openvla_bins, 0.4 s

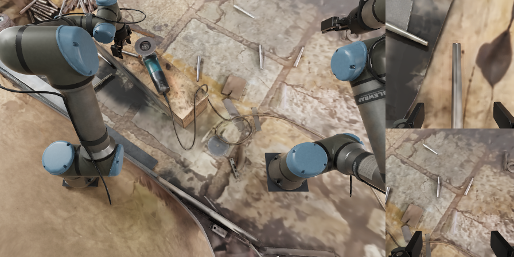R 458 -311 830, 0 -13 99, 100 1 0, 88. L -328 -377 1269, -1 35 93, 34 -88 34, 88. Camera 1213, 1 -36 -93

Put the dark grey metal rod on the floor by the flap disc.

128 128 128 128 128 128 255 128 128 129 128 128 128 255
